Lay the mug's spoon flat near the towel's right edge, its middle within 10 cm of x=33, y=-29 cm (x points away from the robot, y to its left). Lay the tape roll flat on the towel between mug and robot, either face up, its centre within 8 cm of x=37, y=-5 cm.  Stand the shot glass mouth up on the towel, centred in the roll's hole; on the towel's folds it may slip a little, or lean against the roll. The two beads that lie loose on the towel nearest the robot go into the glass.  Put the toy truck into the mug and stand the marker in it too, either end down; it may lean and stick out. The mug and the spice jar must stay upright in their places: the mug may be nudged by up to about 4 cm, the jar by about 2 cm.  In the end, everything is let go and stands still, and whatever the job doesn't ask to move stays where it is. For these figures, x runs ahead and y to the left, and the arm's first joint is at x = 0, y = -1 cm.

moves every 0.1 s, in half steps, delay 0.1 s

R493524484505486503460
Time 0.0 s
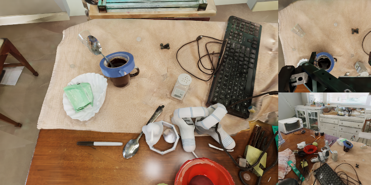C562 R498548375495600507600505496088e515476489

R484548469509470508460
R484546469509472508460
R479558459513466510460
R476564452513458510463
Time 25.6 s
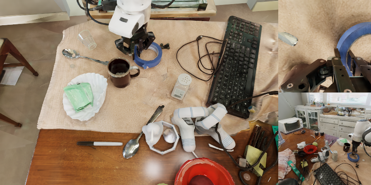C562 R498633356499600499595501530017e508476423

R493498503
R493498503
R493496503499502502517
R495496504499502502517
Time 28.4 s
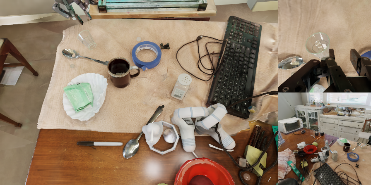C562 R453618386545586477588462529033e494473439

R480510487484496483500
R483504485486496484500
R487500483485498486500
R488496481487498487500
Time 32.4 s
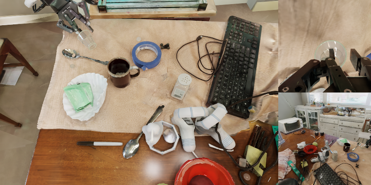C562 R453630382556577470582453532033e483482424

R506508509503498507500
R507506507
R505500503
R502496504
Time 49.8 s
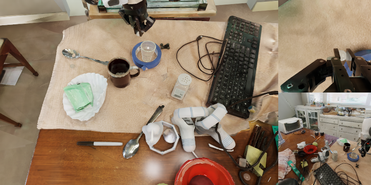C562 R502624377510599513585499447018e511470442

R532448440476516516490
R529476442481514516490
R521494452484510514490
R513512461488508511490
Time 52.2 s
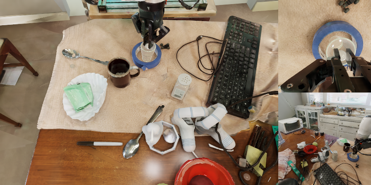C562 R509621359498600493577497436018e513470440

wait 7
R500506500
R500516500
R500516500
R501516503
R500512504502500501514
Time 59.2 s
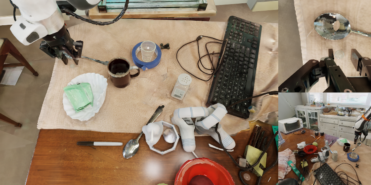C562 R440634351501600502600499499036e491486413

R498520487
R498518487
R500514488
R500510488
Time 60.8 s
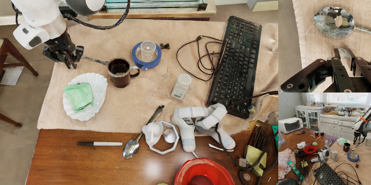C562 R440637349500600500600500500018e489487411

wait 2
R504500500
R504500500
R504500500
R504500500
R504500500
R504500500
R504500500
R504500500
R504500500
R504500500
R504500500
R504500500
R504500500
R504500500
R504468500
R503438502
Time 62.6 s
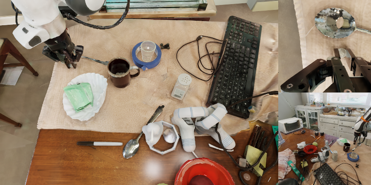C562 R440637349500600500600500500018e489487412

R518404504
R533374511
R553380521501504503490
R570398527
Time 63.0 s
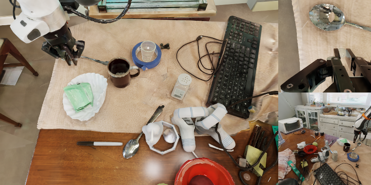C562 R444629348500600499600500502018e493483416

R580418533501504503490
R560444532
R558458531501506503490
R561468531501506503490
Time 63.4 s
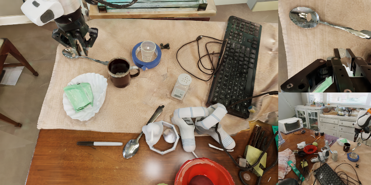C562 R456619349500600498600500503018e500476426

R572472528498506503490
R556474520498504503490
R560474516495504504490
R564476514494506506490
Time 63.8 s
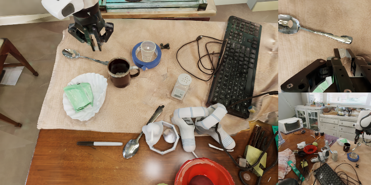C562 R468618353500600498600500502018e504473432

R574478513494506506490
R559480511495506504490
R562478510495504504490
R562478510495504504490
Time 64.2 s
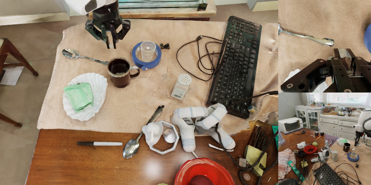C562 R480618355499600497600501502018e507471436

R571480511494504506490
R557480507494506506490
R561480507494506506490
R561480507495506504490
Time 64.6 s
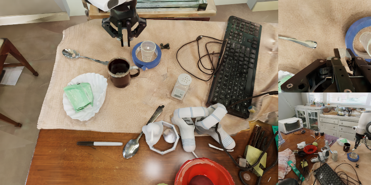C562 R491618358498600496600502503018e510470440

R564480507493506503490
R558480505493504503490
R544490501493504503490
R530498497495506504490
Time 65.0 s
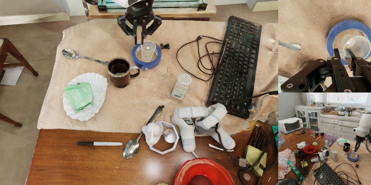C562 R502618360497600495600503502018e512470443

R519502495495506504490
R514504492495506504490
R511506490496504502490
R507506488
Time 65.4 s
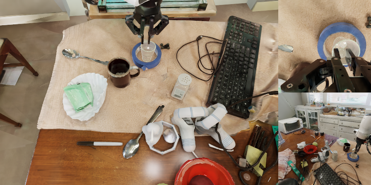C562 R507619361496600494600504502018e513470443

R507508485
R507508485
R509510485
R505506484
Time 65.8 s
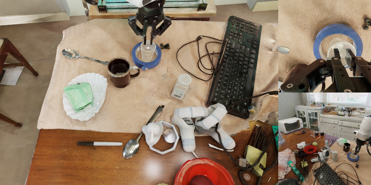C562 R509620361496600493600504502018e513470442

R501502484
R496500483498506503490
R494496482498506503490
R493496484
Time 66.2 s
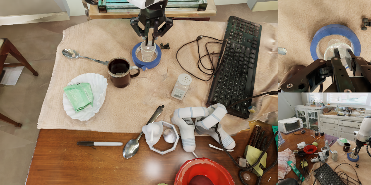C562 R510621361496600493600504501018e514470441

R492496486
R493498489
R494500491
R495502497
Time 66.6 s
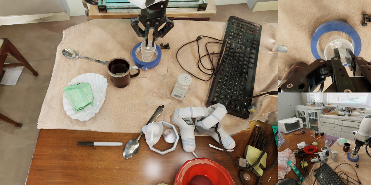C562 R510621360495600492600505500018e513470441

R493502500
R493502503
R493500503
R496498502
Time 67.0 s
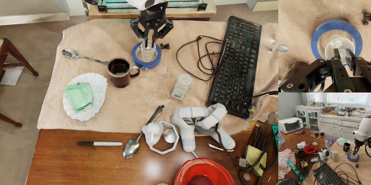C562 R510621359495600492600505499018e513470440

hold
hold
hold
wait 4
R499506502
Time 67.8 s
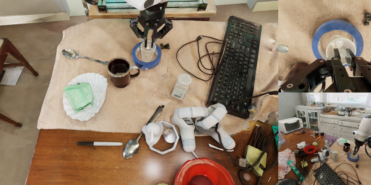C562 R509621359495600493600505499018e513470439

R500516500
R500516500
R500514500
R502510497498502499514
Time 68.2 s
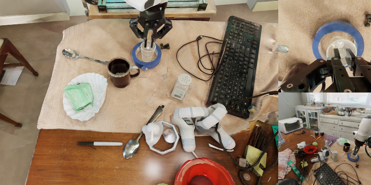C562 R509622360494600493600506501018e513470439

R501506494498502499505
R501506494497502498505
R501506494
R504484498
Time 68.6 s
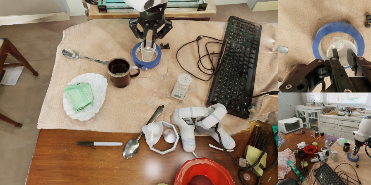C562 R509622360494600494600506501022e513470439

R506462499
R512446503497514498521
R519434512497526498521
R529448518497540498519
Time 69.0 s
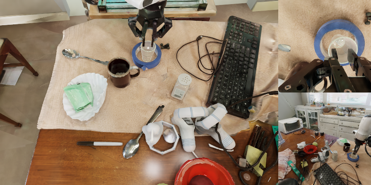C562 R508619359494600493600506497030e513470441

R537466523497550498509
R539490529497554498500
R537504532498558496500
R531512533499558497500
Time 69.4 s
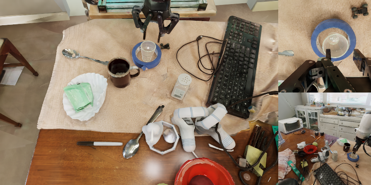C562 R512614360493599493597505475044e516469448

R528514531497560498500
R527514529497560498500
R526514526497560498500
R525516525496558500500
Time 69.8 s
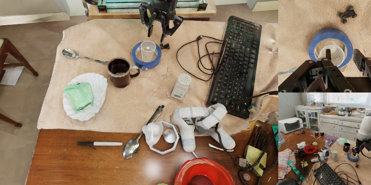C562 R516616363492600495585505448044e517469448

R526518523496558500500
R526520523496558500500
R526522523496558500500
R527522521496558500500
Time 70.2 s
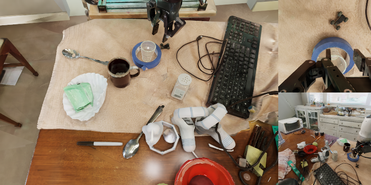C562 R519618365490599496566504425044e519469447

R527524521496558500500
R527524521497558498500
R525524520497558498500
R525524520497554498500
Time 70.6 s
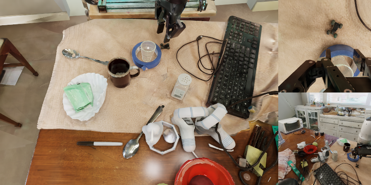C562 R522620367489599498542503409044e520469446

R524522517497548498500
R521520515497542498500
R519520514496538500500
R519520514496538500500
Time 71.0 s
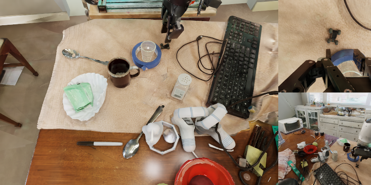C562 R525622369489599500519502402044e520470444

R522520514497538498500
R519516512495528497500
R515512507497516498500
R511510505497508498500
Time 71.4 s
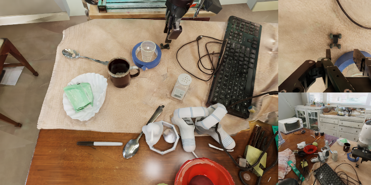C562 R527623371488599501503501400044e520470443

R509510505497504498500
R509508505
R510508504
R509508505
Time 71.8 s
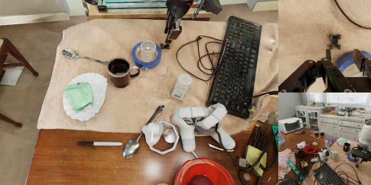C562 R527624371488599501501501400044e520470443

R506506506
R502504504
hold
hold
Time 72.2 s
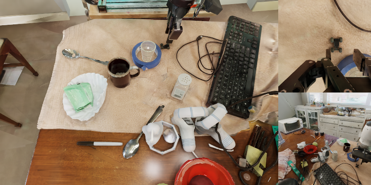C562 R528625371489599500500500400044e520470442

hold
hold
R497518501500498500500
R496536502500494500500
R497548505501494498500
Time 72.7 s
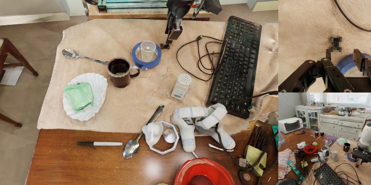C562 R527625371488599499501499400044e520470441

R499550506502494497500
R501546506503496495500
R501536498
R498530492
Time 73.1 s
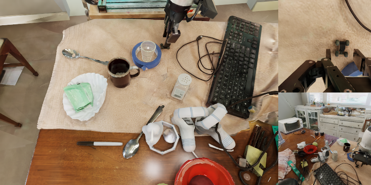C562 R527632373488599499505499400044e515472434

R497524489501498498500
R496522488
R496522488
R497520486
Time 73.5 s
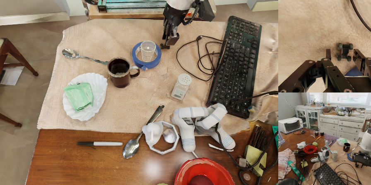C562 R527635374489599499507500400044e512473428

R498516487
R501510487
R501506487
R501502487
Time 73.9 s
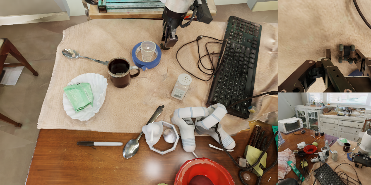C562 R526637374490600499506500400044e510475426

R500502488499500502460
R500500488501500503460
R499502490501500503460
R499502494502500501469
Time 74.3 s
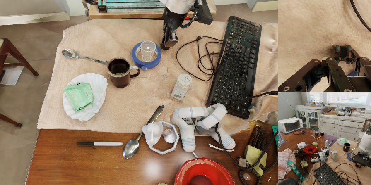C562 R527637373490599499506499400028e510475425

R497502498502502501475
R494502501502502501475
R496500502502500501475
R496500502
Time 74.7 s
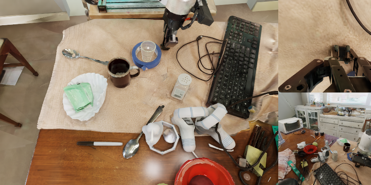C562 R527637372490600499506499400025e510475424

R496500502
hold
hold
hold
